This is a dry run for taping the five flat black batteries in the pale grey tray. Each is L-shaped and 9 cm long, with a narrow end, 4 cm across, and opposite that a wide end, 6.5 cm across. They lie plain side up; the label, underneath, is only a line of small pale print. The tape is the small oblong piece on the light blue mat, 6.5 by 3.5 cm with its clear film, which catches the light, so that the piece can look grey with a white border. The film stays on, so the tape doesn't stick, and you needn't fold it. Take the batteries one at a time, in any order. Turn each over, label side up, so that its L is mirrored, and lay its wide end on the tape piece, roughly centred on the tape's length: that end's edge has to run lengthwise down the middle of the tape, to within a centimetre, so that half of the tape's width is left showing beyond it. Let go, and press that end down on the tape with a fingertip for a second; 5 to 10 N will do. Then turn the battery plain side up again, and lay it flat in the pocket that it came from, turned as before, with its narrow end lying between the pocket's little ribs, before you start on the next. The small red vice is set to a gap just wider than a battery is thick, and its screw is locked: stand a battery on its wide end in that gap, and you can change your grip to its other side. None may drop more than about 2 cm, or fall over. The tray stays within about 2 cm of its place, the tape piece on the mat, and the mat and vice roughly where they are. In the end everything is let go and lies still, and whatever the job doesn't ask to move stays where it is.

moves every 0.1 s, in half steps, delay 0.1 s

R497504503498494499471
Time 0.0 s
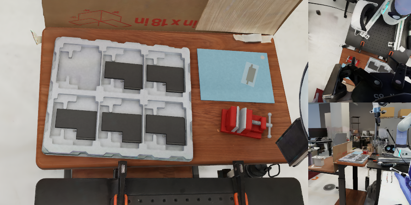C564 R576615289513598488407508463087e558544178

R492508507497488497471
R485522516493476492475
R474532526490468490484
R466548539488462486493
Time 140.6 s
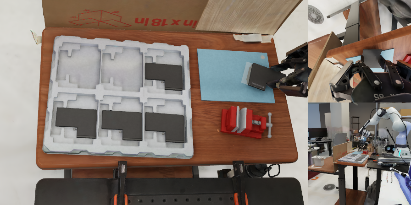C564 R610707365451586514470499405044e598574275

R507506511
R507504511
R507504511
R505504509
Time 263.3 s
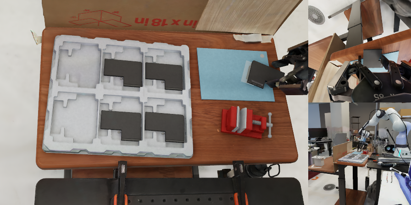C564 R611709368450585516468499405057e598577277

R500494497
R500494497
R500494497
R500494497
R500494497
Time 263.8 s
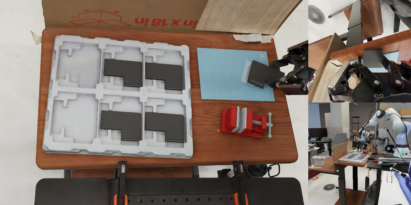C564 R611708368450585516469499405057e598577277

R500494497
R498494499
R497494500
R496494502
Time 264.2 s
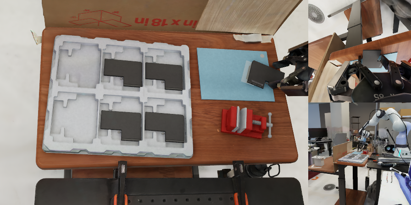C564 R612708367450585515470499405057e598577277

R496496502
R496496502
R496496502
R496496502500502500460
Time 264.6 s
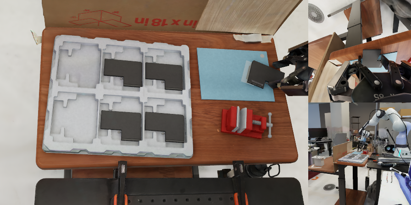C564 R612708367450585515470499404057e598577277

R496496502500502500460
R499496502500502500460
R499496502500502500460
R500496500500502500460
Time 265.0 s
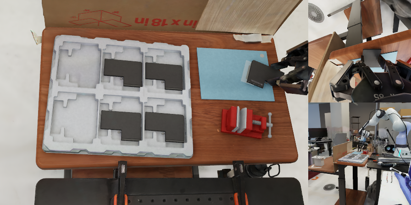C564 R611708368449585515470499405044e598577277

R500498500500502500460
R501494498
R501490498
R501478498500500497490
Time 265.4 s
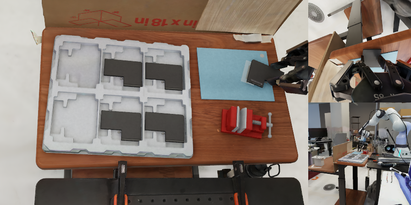C564 R611708368449585516470499405044e597577277

R501466498498500493490
R499450494495498478490
R497438488492498465490
R490426477488496452490
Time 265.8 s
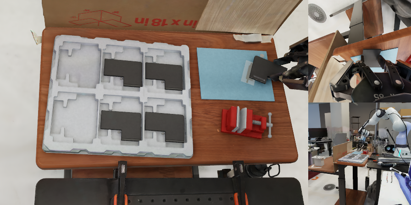C564 R612704369452586516470501405044e595574277

R483418466485496442490
R475414452485496439490
R469414442486496438490
R464422430488496439490
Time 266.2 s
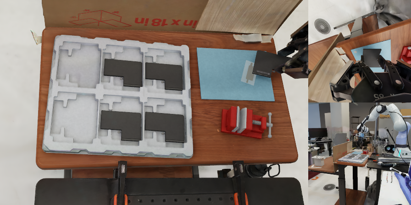C564 R610693368475596509473502404044e582562275

R460430422488496439490
R457444419489496440490
R456456421491496441490
R455470425494496441490
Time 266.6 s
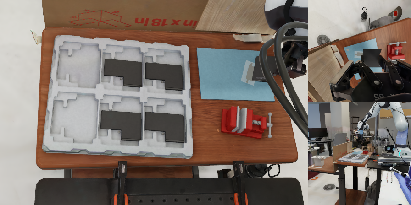C564 R604682360504600500477501403044e567551268

R454482430495496442490
R453490434495494442490
R452494438495492445490
R454496440494492444490
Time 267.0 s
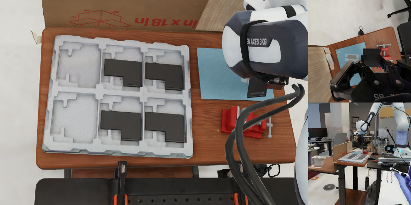C564 R597680350533594494479502402044e557545262

R456492439494494444490
R463490444492494443490
R466488452492494443490
R483488471495494458490
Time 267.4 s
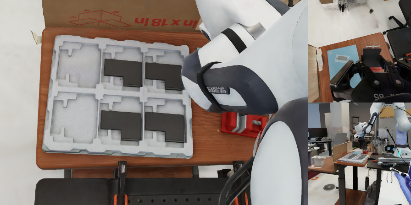C564 R589680340557581490482501402044e550544260

R490490484497492456490
R496494489496492453490
R501496496494492447490
R497500503493490445490
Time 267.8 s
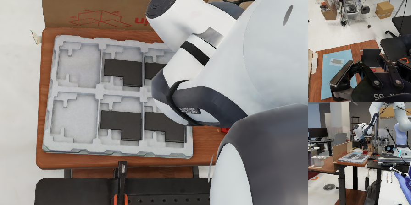C564 R586678334573568488483500401044e544545261

R497502516495490455490
R500504526499492466490
R503508531502492478490
R506510531503494487490
